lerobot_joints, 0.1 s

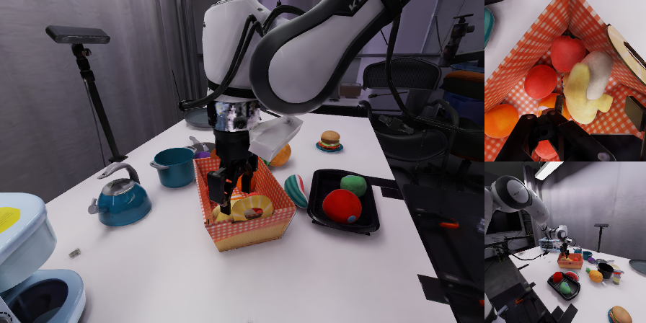R joints 9 27 1 -109 -2 136 23, 619 111 91, 0 -1 -100, 21 98 -1, 76. Camera 478 478 401, 29 -83 -48, -95 -32 -1
{"j1.pos": 8.8, "j2.pos": 26.7, "j3.pos": 1.5, "j4.pos": -109.2, "j5.pos": -1.7, "j6.pos": 136.1, "j7.pos": 23.5, "grip.pos": 86}

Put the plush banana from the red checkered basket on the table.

{"j1.pos": 8.1, "j2.pos": 27.1, "j3.pos": 1.8, "j4.pos": -110.9, "j5.pos": -1.6, "j6.pos": 138.7, "j7.pos": 21.9, "grip.pos": 86}
